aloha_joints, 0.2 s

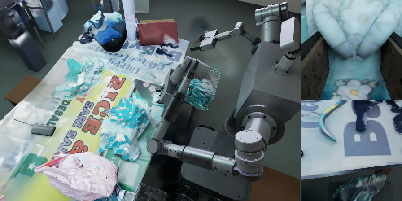R joints 60 -106 -67 -134 31 55 -10, 368 -446 185, 79 -1 -62, -2 -100 0, 78. L joints 25 95 -56 -110 -46 131 -97, 392 151 307, 29 5 -95, 18 -98 0, 31. Camera 207 722 1176, 22 -52 -83, -92 -38 0
[0.429, 1.665, -0.974, -1.924, -0.800, 2.280, -1.693, 0.40, 1.051, -1.846, -1.176, -2.346, 0.538, 0.960, -0.173, 1.00]

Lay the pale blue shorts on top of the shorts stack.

[0.429, 1.665, -0.974, -1.924, -0.800, 2.281, -1.693, 0.00, 1.051, -1.846, -1.176, -2.346, 0.538, 0.960, -0.173, 1.00]
